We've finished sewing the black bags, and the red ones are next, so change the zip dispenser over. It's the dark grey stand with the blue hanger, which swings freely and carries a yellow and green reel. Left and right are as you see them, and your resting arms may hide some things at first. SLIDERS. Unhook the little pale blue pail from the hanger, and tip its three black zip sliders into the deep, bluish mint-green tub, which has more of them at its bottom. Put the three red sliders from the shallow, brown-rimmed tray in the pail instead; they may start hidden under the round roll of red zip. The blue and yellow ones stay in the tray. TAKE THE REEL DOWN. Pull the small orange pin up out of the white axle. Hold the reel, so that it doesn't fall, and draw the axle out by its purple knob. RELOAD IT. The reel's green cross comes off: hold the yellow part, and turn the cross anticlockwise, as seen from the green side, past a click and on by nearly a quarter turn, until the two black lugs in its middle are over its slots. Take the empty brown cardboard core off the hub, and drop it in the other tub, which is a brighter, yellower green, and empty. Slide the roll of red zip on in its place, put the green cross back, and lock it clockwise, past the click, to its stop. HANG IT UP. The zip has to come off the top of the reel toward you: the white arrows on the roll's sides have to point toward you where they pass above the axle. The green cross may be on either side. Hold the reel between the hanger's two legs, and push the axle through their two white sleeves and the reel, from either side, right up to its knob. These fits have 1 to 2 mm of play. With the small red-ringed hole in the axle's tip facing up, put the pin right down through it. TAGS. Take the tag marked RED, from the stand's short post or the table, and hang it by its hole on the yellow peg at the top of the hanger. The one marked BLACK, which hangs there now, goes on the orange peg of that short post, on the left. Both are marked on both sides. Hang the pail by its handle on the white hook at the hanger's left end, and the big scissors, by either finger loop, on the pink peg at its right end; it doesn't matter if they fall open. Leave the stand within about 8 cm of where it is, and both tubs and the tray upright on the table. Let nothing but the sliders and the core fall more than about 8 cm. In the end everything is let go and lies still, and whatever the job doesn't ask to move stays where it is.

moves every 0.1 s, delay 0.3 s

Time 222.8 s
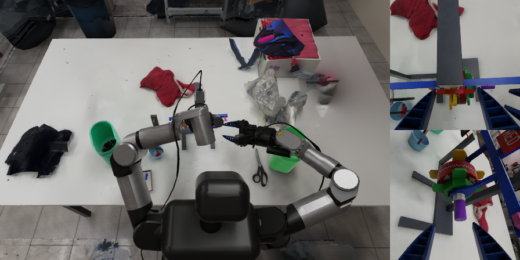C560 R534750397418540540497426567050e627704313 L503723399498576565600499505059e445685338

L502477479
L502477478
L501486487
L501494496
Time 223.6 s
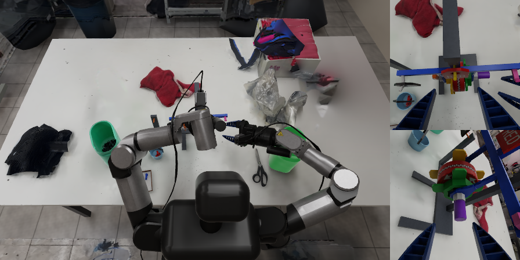C560 R534750397418540540497426567050e627704313 L503715391498576565600499504059e444681335

L455509505502500499500e453515497
L440514504503500499500e441521491
L437517500503500500500e439522485
L444516496503499502500e450519481
L463511495502499502500e469512486
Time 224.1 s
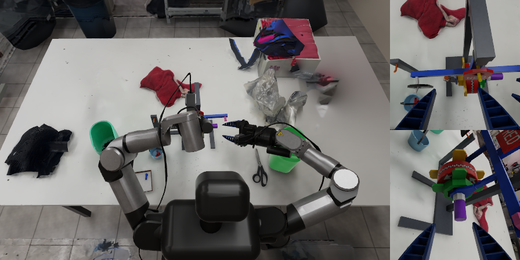C560 R534750397418540540497426567050e627704313 L491717392498575566600499504059e434685333

L485504498e487506494
L497500500
hold
hold
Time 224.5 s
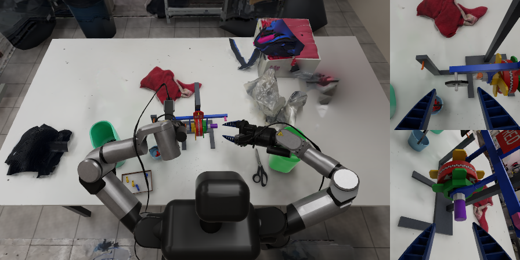C560 R534750397418540540497426567050e627704313 L472722390496573569600501505059e416691328

hold
L500512502502499500500e497502499
L500535502503499501500e492506497
L499545498501501501500e490507496
L498527497e493505497
L498507499
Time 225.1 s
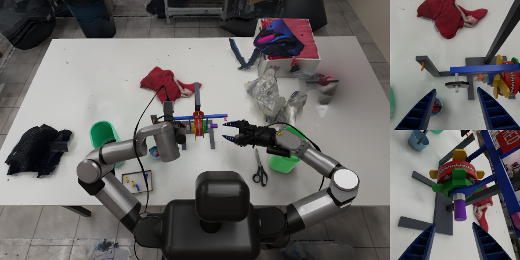C560 R534750397418540540497426567050e627704313 L472725391496571571600500505059e415692327

hold
hold
hold
L500504505
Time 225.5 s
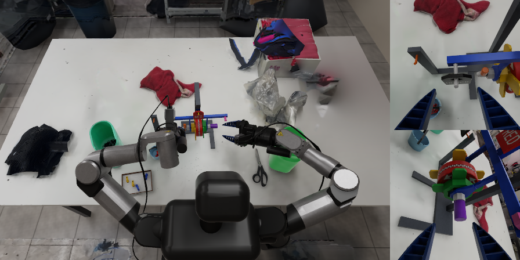C560 R534750397418540540497426567050e627704313 L472734390496571571600501504059e413694326

L500508509500500501500
L499511510
L500511510
L499512510
L499512510
L499507506499499501471
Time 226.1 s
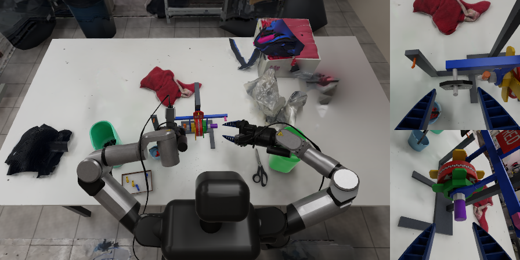C560 R534750397418540540497426567050e627704313 L472737393496570571600501504059e413695327

L500503502499499501471e503496500
L501500500500500501482
L500499500500500500485
L500499500500500500485
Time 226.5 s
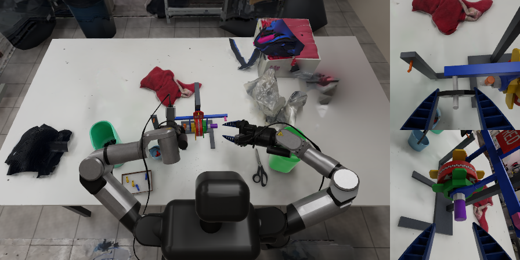C560 R534750397418540540497426567050e627704313 L472740396495571571600502505047e414696329

L500500500500500500485
L499498498
L499495496
L500492492
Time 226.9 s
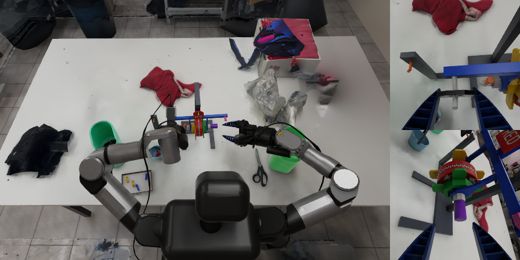C560 R534750397418540540497426567050e627704313 L472740397495571571600502505045e414695328

L501491489
L501493490
L500495492
L500496493
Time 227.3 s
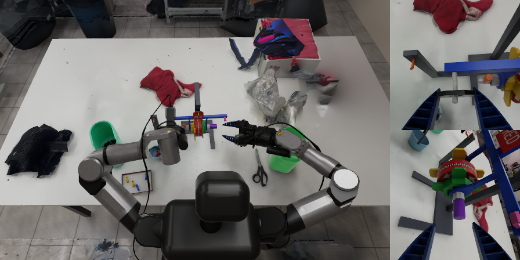C560 R534750397418540540497426567050e627704313 L471739394495571570600502505045e414694328

L500496494
L501497495
L500497495
L500497496
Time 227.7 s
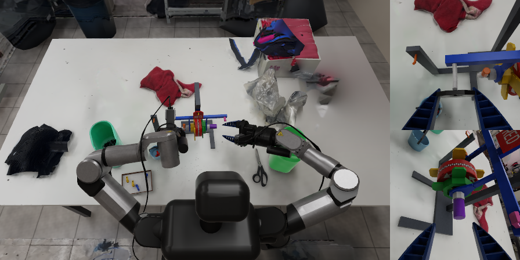C560 R534750397418540540497426567050e627704313 L472737391495571570600502505045e413693326

L500497496
L501497496
L500497496
L500497497
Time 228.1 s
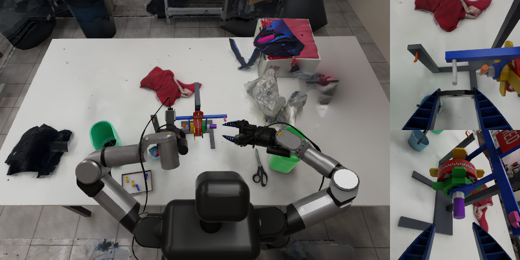C560 R534750397418540540497426567050e627704313 L472736389495571570600502505045e413693326

L500497497
L500497497
L500498496
L500498496
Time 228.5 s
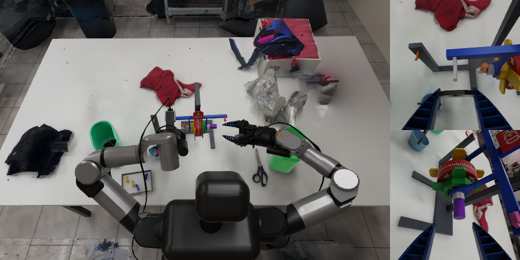C560 R534750397418540540497426567050e627704313 L472735388495571570600502505045e413692325

L501497496
L500497496
L500498497
hold
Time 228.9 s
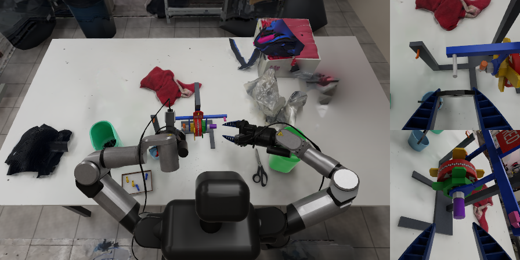C560 R534750397418540540497426567050e627704313 L472735387495571570600502505045e413692325

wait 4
L493506496496502500490e492505495
L477520487490506500490e474515482
L465530480487508499490e462521469
L469525482489506499490e470516471
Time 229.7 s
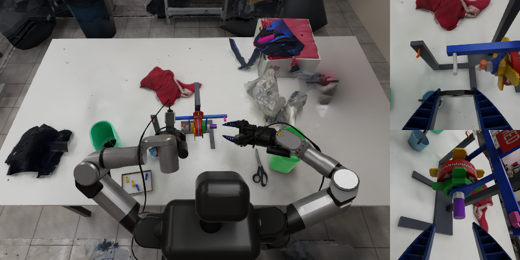C560 R534750397418540540497426567050e627704313 L471734385495571570600503504045e412692323

L485512491495502500490e487506486
L497503498
hold
hold
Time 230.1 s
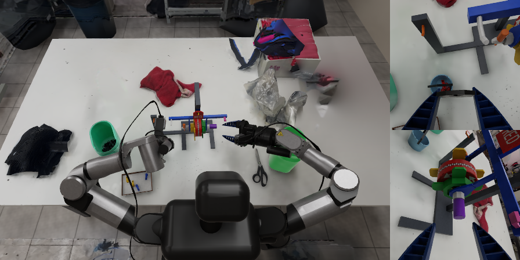C560 R534750397418540540497426567050e627704313 L461743379502580559600502494045e402697315

hold
L500500506e501503503
L498501521499503499490e501511510
L491505537497504499490e501522516
L481513546495502498490e501531519
L473522545493501497490e500536516
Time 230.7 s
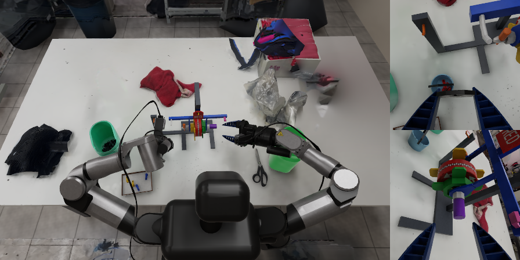C560 R534750397418540540497426567050e627704313 L461743381502581559600502493045e401699315

L469528537493499497490e499534511
L475523522495498497490e498524505
L488512508497499498490e499511501
L497503502
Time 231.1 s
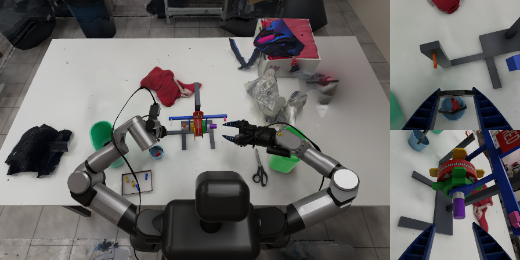C560 R534750397418540540497426567050e627704313 L453748398507584554599500488045e401709321

hold
hold
hold
hold
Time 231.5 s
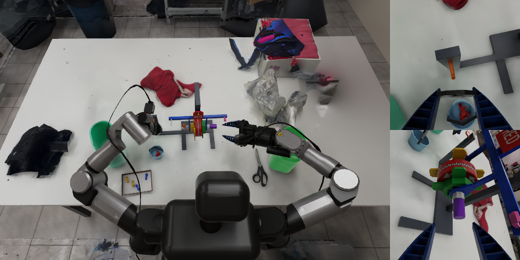C560 R534750397418540540497426567050e627704313 L448752401508586551599498489045e401714322

hold
L500501503501500500490
L501502506502500500490
L500503510503500500490
L500504512
L499506513
L499506513
L499505509
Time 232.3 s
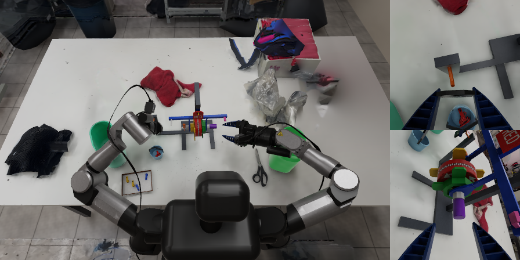C560 R534750397418540540497426567050e627704313 L448753404508584554599497489045e401715323

L500504506
L500503503501500500515
L499502501501500500515
L499501500500500500512
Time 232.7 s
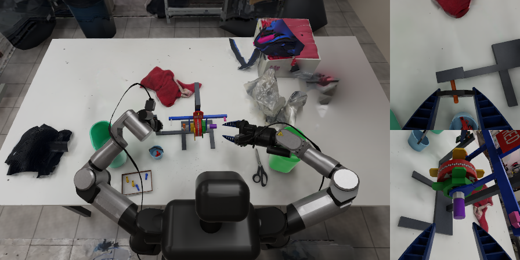C560 R534750397418540540497426567050e627704313 L448755408508584554599497489045e403717325

hold
hold
hold
hold
